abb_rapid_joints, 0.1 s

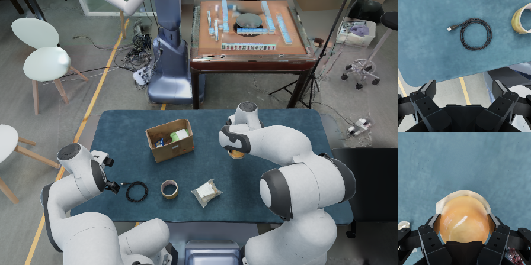R joints 4 5 7 -135 0 139 -56, 497 -149 149, -1 1 -100, 38 -93 -2, 67. L joints 30 -47 8 -165 7 118 1, 229 431 249, 0 1 -100, -22 -97 -1, 85. Camera -101 7 1182, 56 4 -83, 3 -100 -2
T_ROB_R: MoveAbsJ [4.5,5.1,7.0,-134.8,0.4,139.4,-56.3], vmax, fine, tool0;
T_ROB_R: g_MoveTo 67.2;
T_ROB_L: MoveAbsJ [30.4,-47.1,7.6,-165.1,6.6,118.2,0.6], vmax, fine, tool0;
T_ROB_L: g_MoveTo 84.6;

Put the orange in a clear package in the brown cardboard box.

T_ROB_R: MoveAbsJ [8.9,6.9,10.3,-124.7,-1.7,131.2,-46.5], vmax, fine, tool0;
T_ROB_R: g_MoveTo 27.0;
T_ROB_L: g_MoveTo 84.7;
